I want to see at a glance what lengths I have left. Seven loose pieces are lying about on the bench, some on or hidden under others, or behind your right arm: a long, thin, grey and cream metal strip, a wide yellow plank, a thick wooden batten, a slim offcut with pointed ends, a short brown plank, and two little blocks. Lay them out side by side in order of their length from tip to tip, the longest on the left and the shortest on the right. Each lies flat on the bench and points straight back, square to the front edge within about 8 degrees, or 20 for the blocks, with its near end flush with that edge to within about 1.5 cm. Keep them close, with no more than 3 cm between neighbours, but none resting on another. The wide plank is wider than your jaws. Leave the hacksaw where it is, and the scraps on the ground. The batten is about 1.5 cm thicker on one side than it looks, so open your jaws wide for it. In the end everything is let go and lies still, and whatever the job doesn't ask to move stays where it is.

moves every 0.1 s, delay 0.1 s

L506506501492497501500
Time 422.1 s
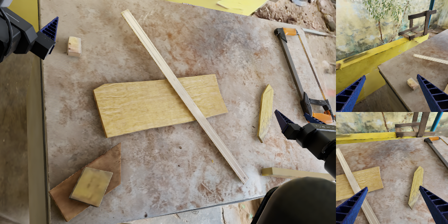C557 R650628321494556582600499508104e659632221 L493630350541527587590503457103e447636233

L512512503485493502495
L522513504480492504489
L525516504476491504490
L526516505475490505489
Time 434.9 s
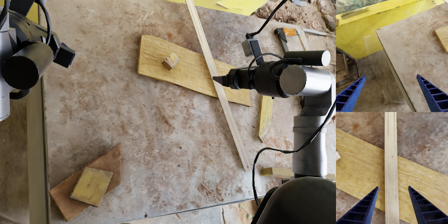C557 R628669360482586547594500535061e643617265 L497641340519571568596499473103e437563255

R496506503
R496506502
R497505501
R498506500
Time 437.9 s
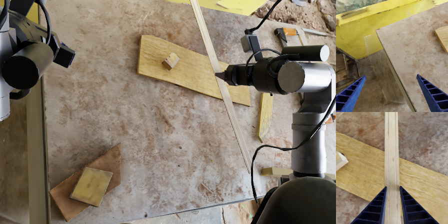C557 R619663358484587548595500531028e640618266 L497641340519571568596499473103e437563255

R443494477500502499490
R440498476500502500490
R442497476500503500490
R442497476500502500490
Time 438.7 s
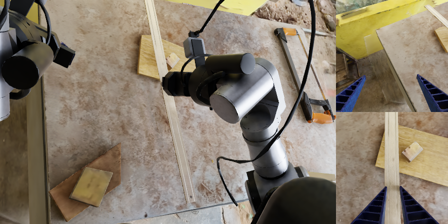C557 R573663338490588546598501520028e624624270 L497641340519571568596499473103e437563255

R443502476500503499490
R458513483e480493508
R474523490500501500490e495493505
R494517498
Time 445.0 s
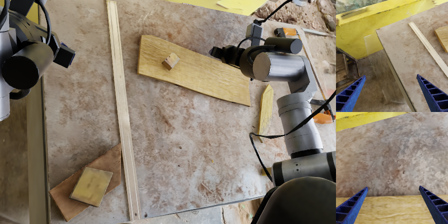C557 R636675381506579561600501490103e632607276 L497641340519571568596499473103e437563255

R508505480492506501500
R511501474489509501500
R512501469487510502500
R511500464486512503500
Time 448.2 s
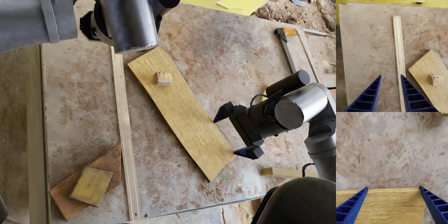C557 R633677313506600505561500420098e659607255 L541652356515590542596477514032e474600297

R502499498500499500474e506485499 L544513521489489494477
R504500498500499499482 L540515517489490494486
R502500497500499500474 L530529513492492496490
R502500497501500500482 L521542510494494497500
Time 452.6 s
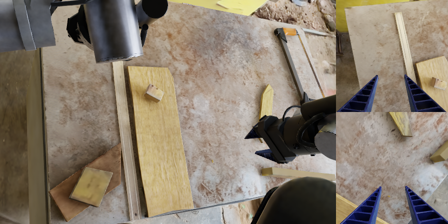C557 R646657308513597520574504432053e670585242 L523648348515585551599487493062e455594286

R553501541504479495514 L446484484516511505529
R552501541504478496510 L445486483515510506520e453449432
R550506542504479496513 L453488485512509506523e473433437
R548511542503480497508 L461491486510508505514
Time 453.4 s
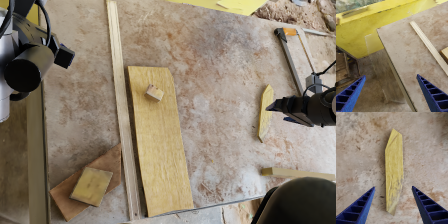C557 R676666335509594533596500473075e665593251 L496641340518571568597500474103e438562256

L501498501
L501498501
hold
hold
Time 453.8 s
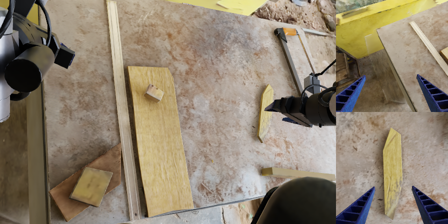C557 R676667336509594533596500473075e663596252 L497641340518571568597500474103e438562256

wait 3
R501513504
R502525508
R502527508
R503522507
R502512504500501500460
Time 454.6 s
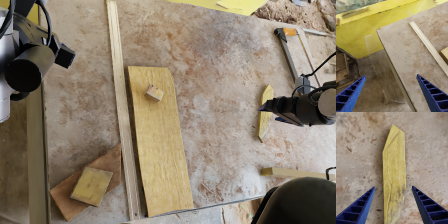C557 R677675338509594532596500473075e661599255 L497641340518571568597500474103e438562256

R501505501500500500460
R502500501501500500460
R501500501501500500460
R500500501500500500460
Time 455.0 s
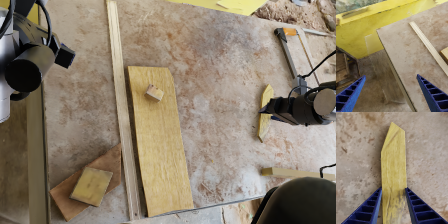C557 R677677339509594532596500473047e660600256 L497641340518571568597500474103e438562256

R500500500500500500460
hold
hold
hold
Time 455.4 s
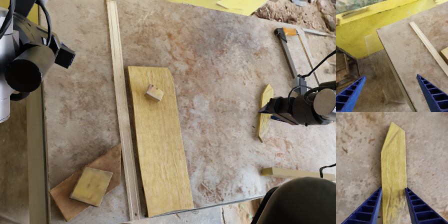C557 R677677339509594533596500473047e660599256 L497641340518571568597500474103e438562256

hold
R499483498
R496467497
R481467488501495500490
R466478477501492500490
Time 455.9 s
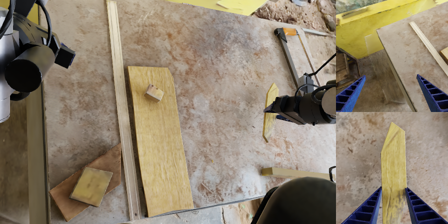C557 R676670337509594533596500473047e662597253 L497641340518571568597500474103e438562256

R456493464499489500490
R450499461499488500490
R447501459500487500490
R446500458500486500490
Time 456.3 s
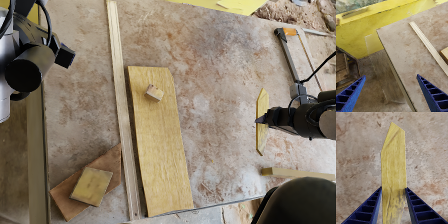C557 R659666324504594533599500486047e670592241 L497641340518571568597500474103e438562256

R446499457500487500490e508497478
R446499457500487500490e506500483
R446500456500487500490
R447501456500487499490
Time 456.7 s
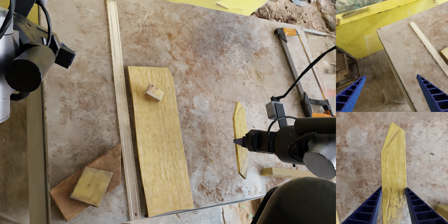C557 R634666305498594534600501505047e673591233 L497641340518571568597500474103e438562256

R456506464500489500490
R465512471500491500490
R481509484500495500490
R492504493
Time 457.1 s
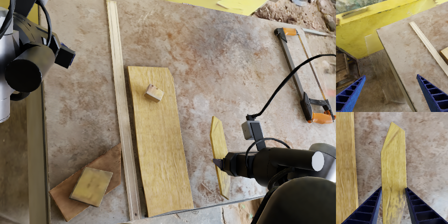C557 R620669293494594533599501517046e673592232 L497641340518571568597500474103e438562256

hold
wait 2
R500511500
R501522498
R499522496
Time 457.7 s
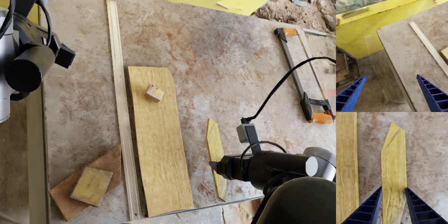C557 R620672293494594534598500518046e673593232 L497641340518571568597500474103e438562256

R499516498
R499508500500500500514
R500503499500500500514
R500500500500500500512
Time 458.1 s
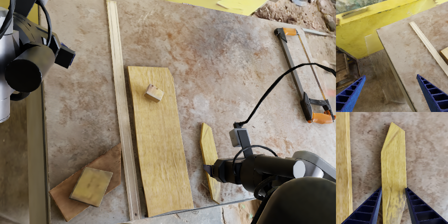C557 R620677292494594534598500518057e673597232 L497641340518571568597500474103e438562256

hold
hold
hold
R500484500
R500468500
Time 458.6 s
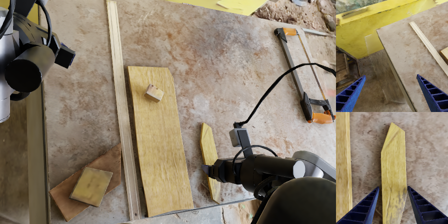C557 R620676291494595532598501517059e673594231 L497641340518571568597500474103e438562256

R511451504501507500500
R521444503500513501500
R536459504500521501507
R546478504499527501507
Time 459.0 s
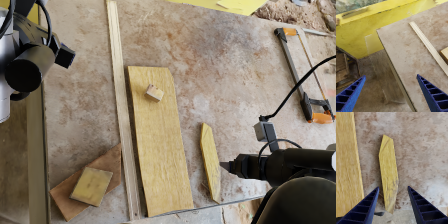C557 R628657292498595533600502500061e674583227 L497641340518571568597500474103e438562256

R550491500498529501509
R549493501498529501506
R549496499497529502508
R550495500498529502505
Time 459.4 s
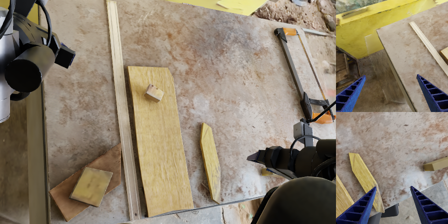C557 R647654291508596527591504459072e674574221 L497641340518571568597500474103e438562256

R550495500498530502507
R549496499498530502505
R550496498497530502508
R550496498497529502506e502509502
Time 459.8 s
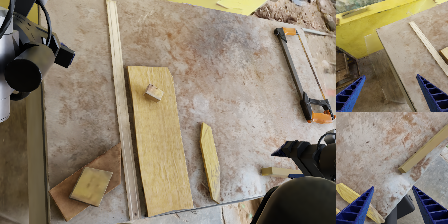C557 R667653291515597519566504425080e674573219 L497641340518571568597500474103e438562256

R549496499498529502507
R548496499498530502505
R549496499497530502507
R548495500498529502505
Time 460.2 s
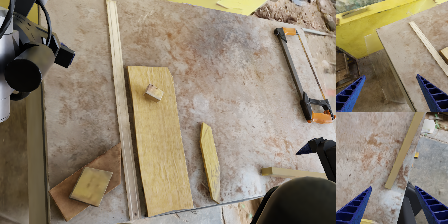C557 R687651290518598508529502404089e674577222 L497641340518571568597500474103e438562256

R542496500498526502506
R536496500498523502500
R519498501499513501500
R506499501500504500500
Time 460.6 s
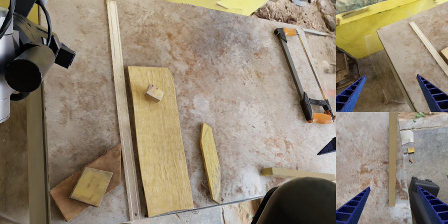C557 R700650289517598500501500400095e674582228 L497641340518571568597500474103e438562256

hold
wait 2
R503515502
R507529503
R510544502
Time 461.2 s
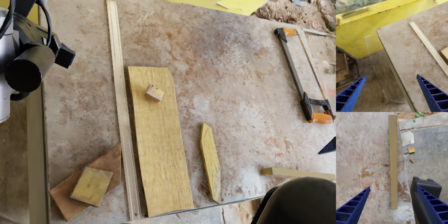C557 R702655290517598500500500400095e673585230 L497641340518571568597500474103e438562256

R512550503
R509542501
R506529499
R504513499500500500460
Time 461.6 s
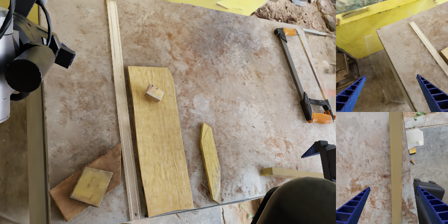C557 R706671291517598500499500400095e673592233 L497641340518571568597500474103e438562256

R501506499500500500460
R501501500501500500460
R501501500500500500460
R501500500500500500460
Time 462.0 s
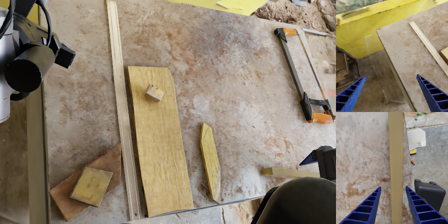C557 R706673291517599500500500400044e673593233 L497641340518571568597500474103e438562256

R501499500500500500465
R500500500500500500466
R500500500500500500466
R498484500500499500466
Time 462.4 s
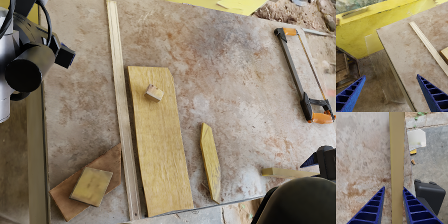C557 R706673291517598500500500400036e673592233 L497641340518571568597500474103e438562256

R497469500
R478465505501488500490
R457472506501478500490
R443486505500473500490
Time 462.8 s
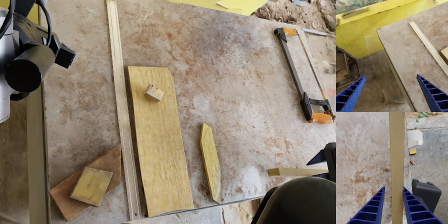C557 R700662292517599502510500401036e674588230 L497641340518571568597500474103e438562256

R442496504500472500490
R440501505500471500490
R441499505500471500490
R441499506500471500490
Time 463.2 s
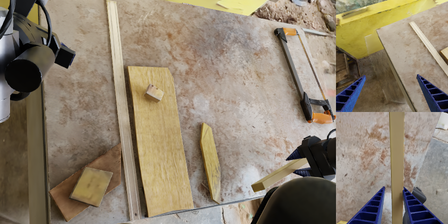C557 R674660294514599509552500415036e674585228 L497641340518571568597500474103e438562256

R441499506501471500490
R440499506501471500490
R440499505500471500490e494519521
R440499505500471500490e492520526
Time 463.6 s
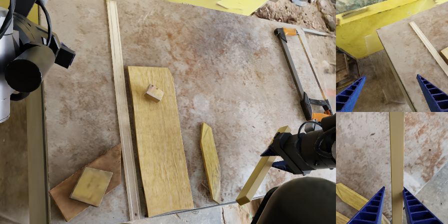C557 R653660296510599513579500439036e673588232 L497641340518571568597500474103e438562256

R440499506501471500490
R441499506501471500490
R440499505500472500490
R441500506500472500490
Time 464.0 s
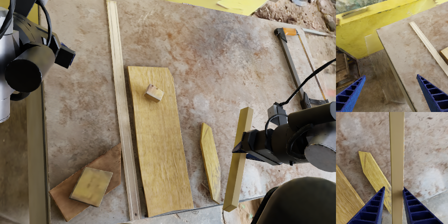C557 R625660298503599516598500480036e667595245 L497641340518571568597500474103e438562256

R441501506501471500490e477502537
R453509504501477500490e481499528
R464515503500483500490
R482511501499492499490
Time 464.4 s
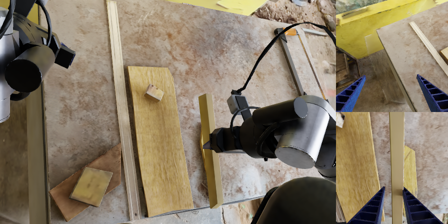C557 R606664300497599517599500514036e661598256 L497641340518571568597500474103e438562256

R494503501
R501499502
hold
hold
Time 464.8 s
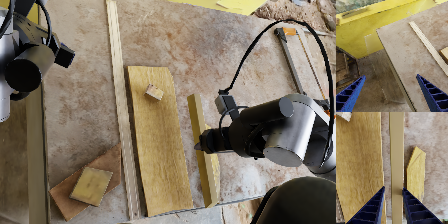C557 R604665300497599516599500515036e658600258 L497641340518571568597500474103e438562256

R500511500
R500523499
R500523497
R500516498
R499507500500499501514e502496499
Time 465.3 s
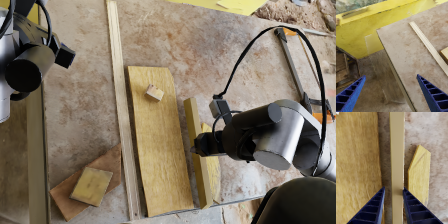C557 R605672301498599517599500515036e659602257 L497641340518571568597500474103e438562256

R499503499500499501514e502493500
R501500501501500500512
hold
hold
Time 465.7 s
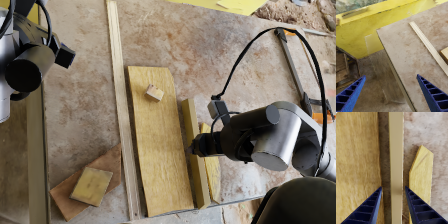C557 R604673300497599517599500516048e659601257 L497641340518571568597500474103e438562256

hold
R500485499
R499470499
R485459497499503500506
R471457491497507500506
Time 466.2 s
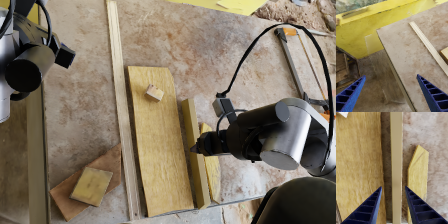C557 R603663299498599515599500513050e656597260 L497641340518571568597500474103e438562256

R454471485496509501512
R446486482495510500509e462484533
R443494477494510500513e457483533
R444494480495511500509
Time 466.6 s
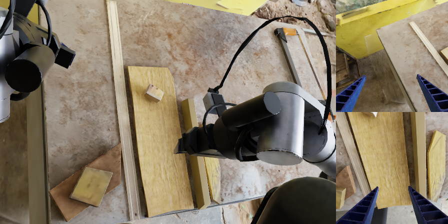C557 R585655292498600509600502499063e646593271 L497641340518571568597500474103e438562256

R443495478494512501514
R443495478493512500510
R443495478493511500514e449484516
R443495478494511500509e450481512
